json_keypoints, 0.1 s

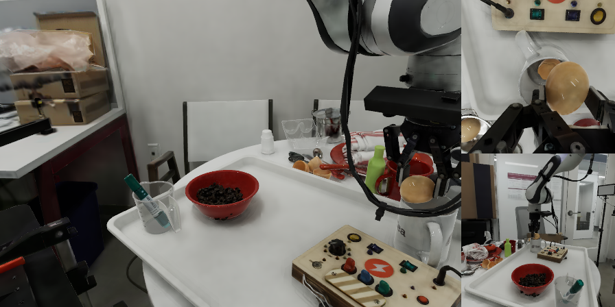R 686 -208 126, -1 -1 -100, 3 100 -1, 45. Camera 156 -364 403, 58 71 -39, 76 -65 -6
{"arm": {"points": [686.8, -206.5, 245.8, 684.5, -240.5, 126.2, 686.6, -175.5, 125.4]}}

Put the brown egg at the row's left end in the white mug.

{"arm": {"points": [685.8, -207.5, 247.2, 685.5, -219.6, 127.2, 685.2, -194.7, 127.3]}}
